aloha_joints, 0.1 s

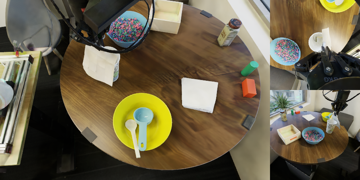R joints 6 -7 -9 -115 -1 109 -140, 526 -29 184, 2 0 -100, -69 -72 -1, 9. Camera 604 -373 563, 3 45 -89, 100 -7 0
[0.112, -0.131, -0.156, -2.004, -0.016, 1.898, -2.436, 0.10]

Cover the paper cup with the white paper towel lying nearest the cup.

[0.136, -0.025, -0.130, -1.916, 0.000, 1.898, -2.373, 0.00]
